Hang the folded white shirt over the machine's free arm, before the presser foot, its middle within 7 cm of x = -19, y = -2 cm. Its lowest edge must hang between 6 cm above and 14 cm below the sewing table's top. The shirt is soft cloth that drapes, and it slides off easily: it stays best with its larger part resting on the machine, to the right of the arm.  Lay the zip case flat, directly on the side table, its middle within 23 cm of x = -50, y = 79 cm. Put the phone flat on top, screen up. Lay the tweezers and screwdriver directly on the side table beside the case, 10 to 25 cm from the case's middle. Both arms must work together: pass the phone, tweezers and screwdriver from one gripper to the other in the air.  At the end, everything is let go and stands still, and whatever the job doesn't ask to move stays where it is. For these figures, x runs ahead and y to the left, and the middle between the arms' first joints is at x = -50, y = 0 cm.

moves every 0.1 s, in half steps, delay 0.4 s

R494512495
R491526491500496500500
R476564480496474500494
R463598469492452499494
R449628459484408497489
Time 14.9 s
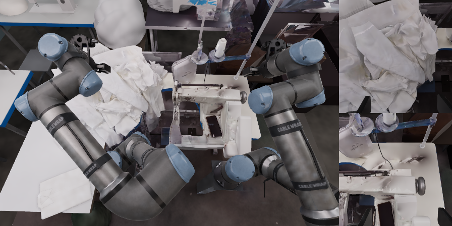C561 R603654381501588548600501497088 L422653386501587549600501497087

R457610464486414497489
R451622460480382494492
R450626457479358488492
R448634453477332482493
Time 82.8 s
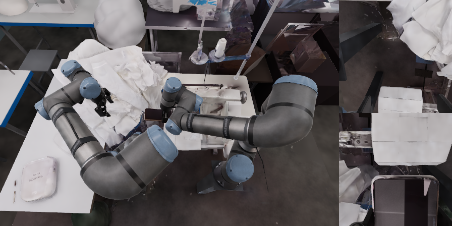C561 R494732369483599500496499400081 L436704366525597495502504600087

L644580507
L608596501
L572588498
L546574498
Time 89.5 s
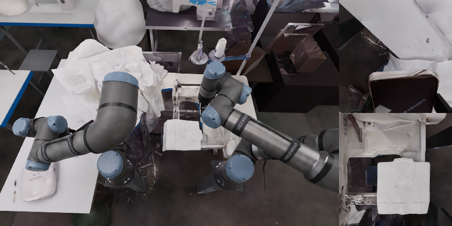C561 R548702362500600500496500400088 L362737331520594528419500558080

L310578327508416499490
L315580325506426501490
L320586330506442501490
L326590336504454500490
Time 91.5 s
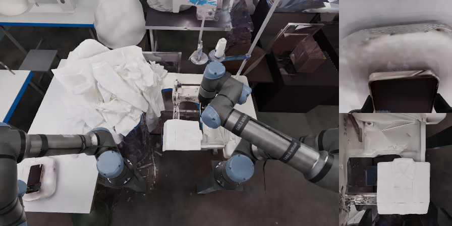C561 R548702362500600500496500400088 L296783277495591541401500486080

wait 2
L500500500500500500514
L500500500500500500507
L500500500500500500507
L500500500500500500507
L501488494500500500507
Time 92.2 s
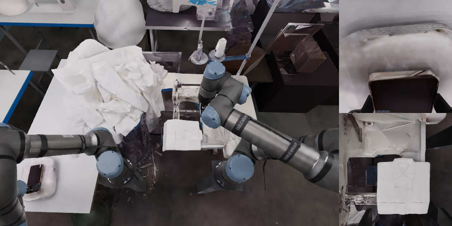C561 R548702362500600500496500400088 L296783277494591541401500486080

L503476490
L504442476
L505410464
L506374454
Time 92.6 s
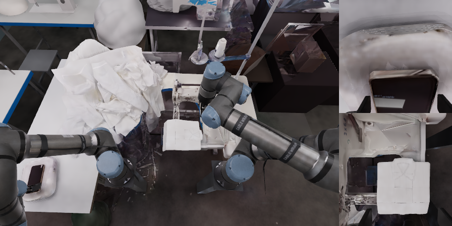C561 R548702362500600500496500400088 L296783277494591541401500486087

L507348448
L509334445
L509326445
L509340449
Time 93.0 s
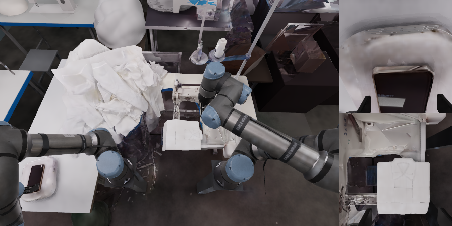C561 R548702362500600500496500400088 L297776275494591541401500486087

L508354455
L507386464
L506414472
L506444482
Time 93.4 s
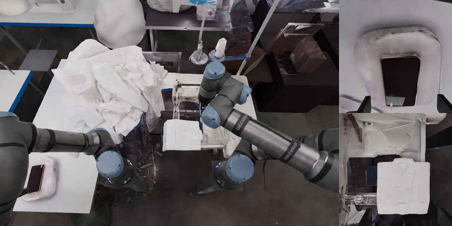C561 R548702362500600500496500400088 L297754268494591541401500486087

L503466488
L503482492
L503490494
L500494496
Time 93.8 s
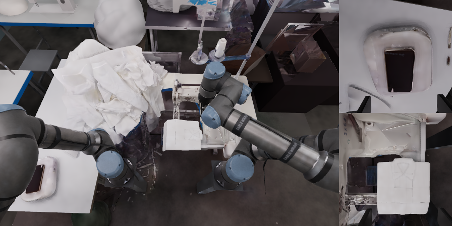C561 R548702362500600500496500400088 L298743264494591541401500486087

L500496498
hold
hold
hold
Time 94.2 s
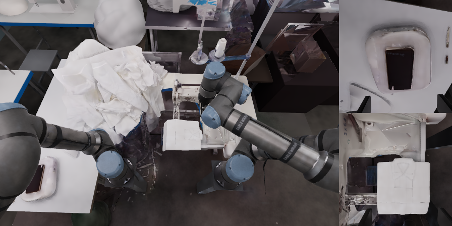C561 R548702362500600500496500400088 L298741264494591541401500486087

hold
hold
hold
hold
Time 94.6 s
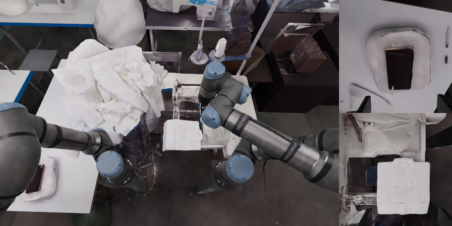C561 R548702362500600500496500400088 L298741263494591541401500486087

hold
hold
hold
hold
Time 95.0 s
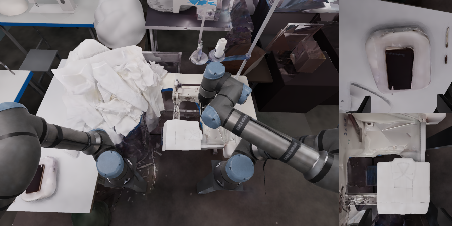C561 R548702362500600500496500400088 L298741263494591541401500486087

hold
hold
hold
hold
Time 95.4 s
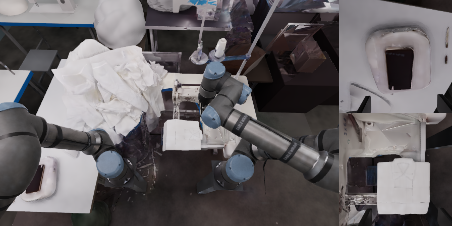C561 R548702362500600500496500400088 L298741263494591541401500486087

hold
hold
hold
hold
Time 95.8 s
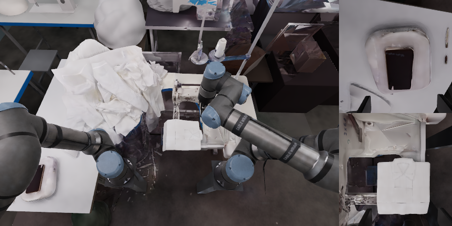C561 R548702362500600500496500400088 L298741263494591541401500486087

done
